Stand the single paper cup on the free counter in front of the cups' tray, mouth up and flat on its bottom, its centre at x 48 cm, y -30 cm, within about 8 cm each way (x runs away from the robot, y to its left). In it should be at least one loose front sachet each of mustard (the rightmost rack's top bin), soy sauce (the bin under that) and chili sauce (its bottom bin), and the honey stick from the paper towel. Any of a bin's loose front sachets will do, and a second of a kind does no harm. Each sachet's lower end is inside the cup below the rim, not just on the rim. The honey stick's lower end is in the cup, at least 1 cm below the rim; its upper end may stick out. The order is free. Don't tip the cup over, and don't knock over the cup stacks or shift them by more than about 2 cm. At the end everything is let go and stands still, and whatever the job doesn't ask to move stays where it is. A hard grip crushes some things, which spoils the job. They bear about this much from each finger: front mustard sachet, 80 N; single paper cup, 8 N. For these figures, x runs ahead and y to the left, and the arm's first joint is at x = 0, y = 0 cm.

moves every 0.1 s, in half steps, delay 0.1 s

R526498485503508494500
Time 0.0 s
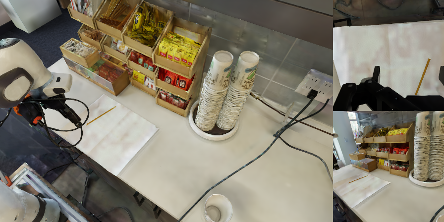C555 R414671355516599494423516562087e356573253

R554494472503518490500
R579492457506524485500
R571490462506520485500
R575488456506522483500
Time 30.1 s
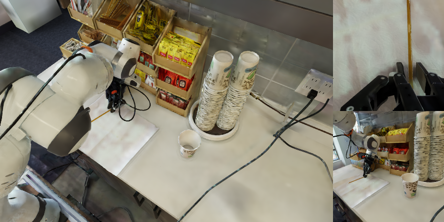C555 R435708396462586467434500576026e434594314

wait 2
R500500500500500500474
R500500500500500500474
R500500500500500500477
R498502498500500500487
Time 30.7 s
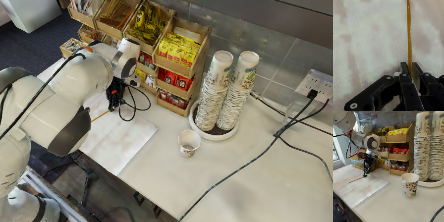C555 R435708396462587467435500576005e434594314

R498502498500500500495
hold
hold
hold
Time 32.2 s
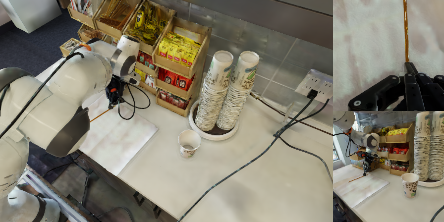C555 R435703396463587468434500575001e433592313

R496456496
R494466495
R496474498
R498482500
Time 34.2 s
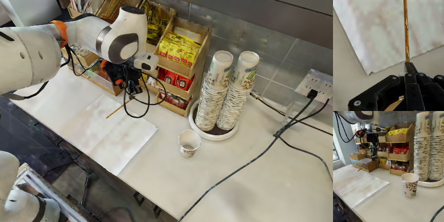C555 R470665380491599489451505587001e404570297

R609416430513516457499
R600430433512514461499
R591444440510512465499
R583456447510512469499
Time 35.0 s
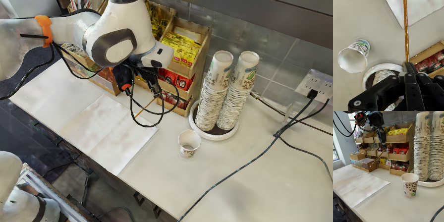C555 R495647367519598500464507593001e387566296

R563490463506508481499e493498491
R565494461506508479499
R571498464507506477499
R581498457507508473499
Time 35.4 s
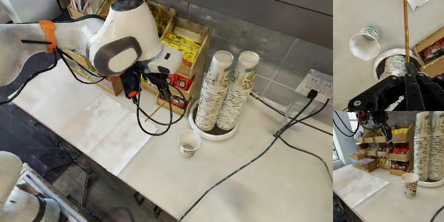C555 R505643362527596504470504595001e386566295

R563502463502506478499
R567504459502506478499
R573504458503506476499
R588504454505508474499
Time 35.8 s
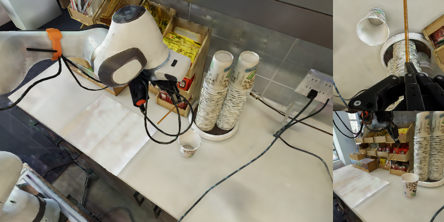C555 R515642357537593507474503596001e387566294

R569508462502508480499
R573510464504508480499
R578510467506510479499
R589508462509510475499
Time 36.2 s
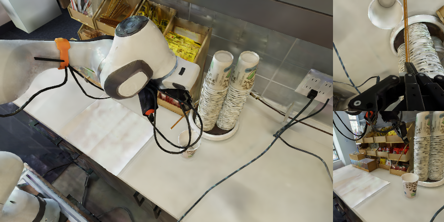C555 R525640350546588508478502597001e390566293

R572514472506508481499
R561540475506508485499
R555566478506508485499
R542564487506506487499
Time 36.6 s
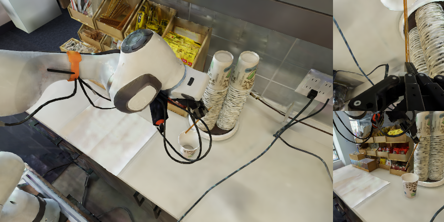C555 R535641344555583508483501598001e394566292

R523582495505502493499
R506592503505500494499
R497582508
R493590509
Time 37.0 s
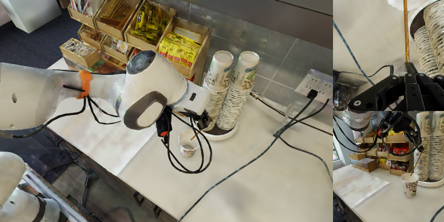C555 R537651342557582509484501599001e399567290

R491588509
R491582509
R491578509
R493568511
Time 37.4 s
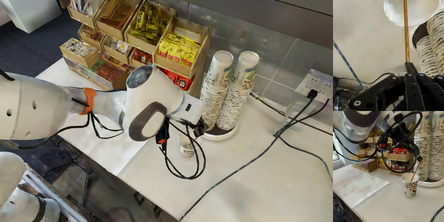C555 R536662342557582508485501599001e403568288

R492560513
R492552515
R492542519
R492536521
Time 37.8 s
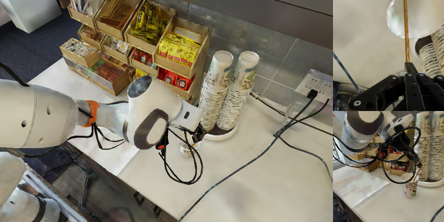C555 R536668341558581507485502599001e407569287

R490534521
R490536521
R488538521
R488540521
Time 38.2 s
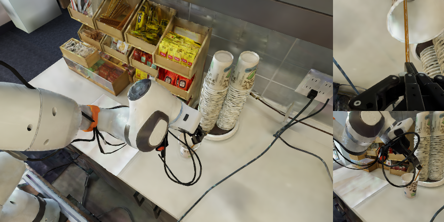C555 R536670341558581507486502599001e408570286

R488534521
R490528521504496500499
R490522521504496500499
R492518521
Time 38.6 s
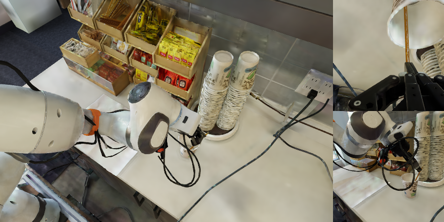C555 R536672340558581507486502599001e409570286

R492518521
R492518521
R492516519
R495512511
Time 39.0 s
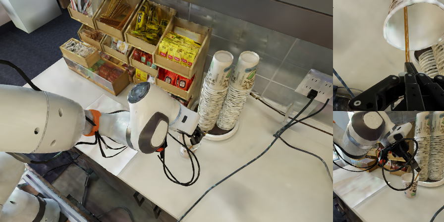C555 R535673342558581508485501599001e410570286

R497506506
hold
hold
hold
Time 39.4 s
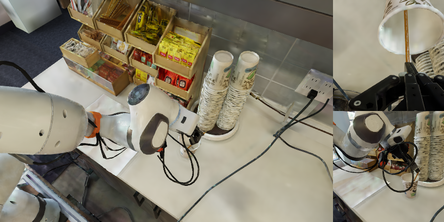C555 R535675343557581510484500599001e411571286

hold
R500498498500500500524
R500498498500500500524
R500498498500500500521
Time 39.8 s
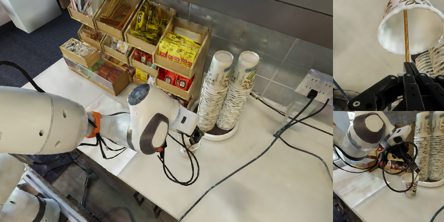C555 R535675343557581510484500599012e411571286

R500498498500500500512
hold
hold
hold
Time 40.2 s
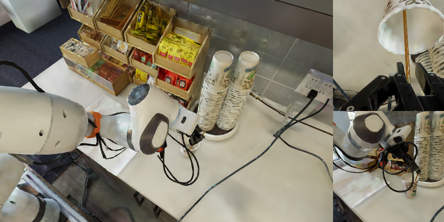C555 R535674343558581510484500599025e410570286

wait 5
R490472497
R482444496
R468416502500496498518
R451402506499492494518
R432400529501480488515
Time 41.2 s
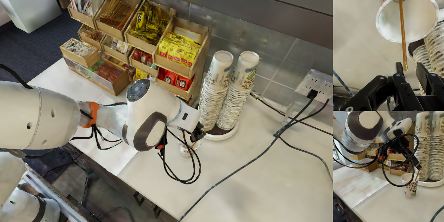C555 R534665345558581513483496598036e403568288

R420402547504470480506
R412408562507462477500
R409412570509458475500
R411414572509456475500
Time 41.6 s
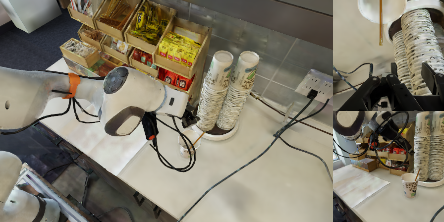C555 R524649354563573527466494594043e389565290

R413418577511454475500
R414420581511454475500
R416422585513452477500
R419426589513452477500
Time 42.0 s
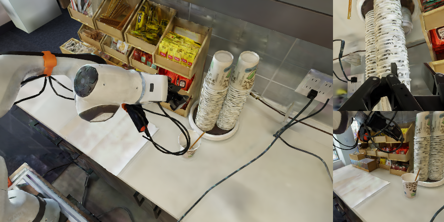C555 R513634365565561546446494584043e381565283

R421426594513450477500
R441446590510456479500
R461470576508466485500
R479484576508468485500
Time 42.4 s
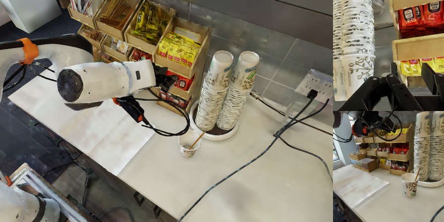C555 R505624376560550563430495571043e386566271

R492488574506472487500
R502494573506474487500
R508498567505478489500
R510500557505482491500
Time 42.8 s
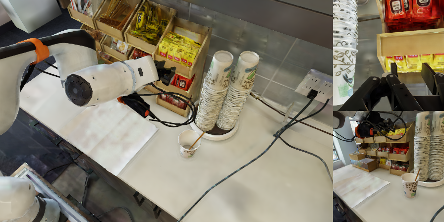C555 R505626384555546570423497563043e398568265

R510496550503484490500
R509488543503486490500
R510482539503488490500
R510480537503488488500
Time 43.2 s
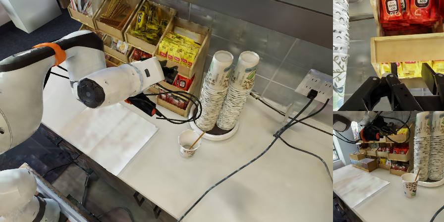C555 R507629388553545572420496560043e408572264

R510478535503488488500
R510478535503488488500
R507476531503490490500
R505474527503492490500
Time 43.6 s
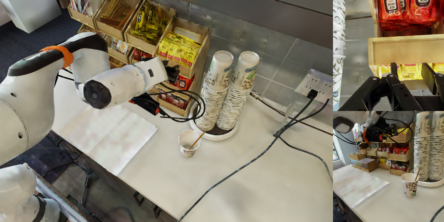C555 R508630390551544574419497558043e412573263

R503472523501492490500
R503470523501494490500
R504470521501494490500
R504470521501494490500
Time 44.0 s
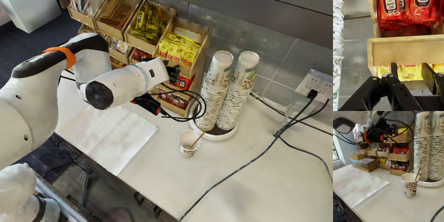C555 R508630391551543575418497557043e414574263

R502474516501494492500
R501484510501496494500
R502492504
hold
